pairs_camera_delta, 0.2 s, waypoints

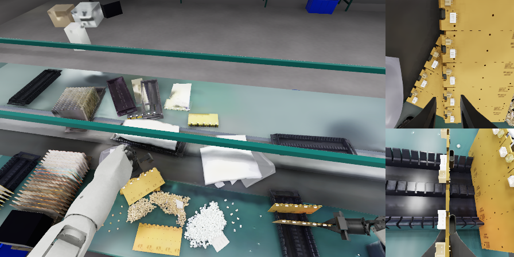R 541 413 810, -75 28 60, 9 -85 51, 2. L -290 234 972, -2 59 81, 56 68 -48, 26. Base. Camera 965, 0 -66 -76

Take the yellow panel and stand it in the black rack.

R: position x=+0 y=+5 z=-1 rotation rx=-0.6 ry=-0.2 rz=-0.7 grip=-2 | L: position x=+0 y=+0 z=+0 rotation rx=+0.0 ry=+0.0 rz=+0.0 grip=+1 | base forward=+0 left=+0 turn_left=+0.0
